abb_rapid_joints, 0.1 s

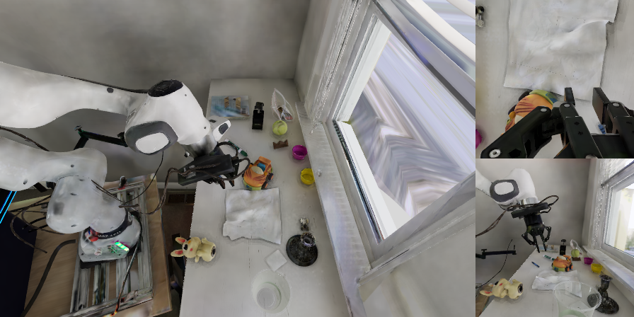R joints -10 -41 0 -158 -9 138 -80, 401 -88 125, 31 -16 -94, -92 20 -34, 26. Camera 311 -471 720, 19 60 -77, 95 -31 0
MoveAbsJ [-9.7,-40.8,-0.2,-158.1,-8.9,137.8,-80.2], vmax, fine, tool0;
g_MoveTo 26.4;

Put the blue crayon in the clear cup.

MoveAbsJ [-4.6,-39.7,12.6,-158.3,-14.4,132.0,-77.7], vmax, fine, tool0;
g_MoveTo 25.8;
